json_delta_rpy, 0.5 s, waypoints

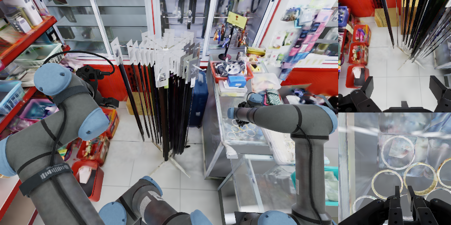R 705 -442 51, 0 0 -100, 8 -100 0, 15. L 372 370 632, 49 3 -87, -1 -100 -4, 87. Camera -64 76 1142, 63 4 -78, 5 -100 -1

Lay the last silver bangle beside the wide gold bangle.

{"right": {"position": {"x": -69.4, "y": 41.6, "z": -17.9}, "rotation": {"roll": -0.1, "pitch": -0.6, "yaw": -4.9}}}
